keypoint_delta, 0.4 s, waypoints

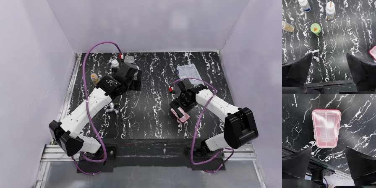R 247 886 385, -11 98 13, 79 1 62, 86. L -77 688 465, 6 65 75, 99 2 -10, 86. Camera 952, -1 87 50, 100 2 0

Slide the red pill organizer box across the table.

R492542501503502502507501497
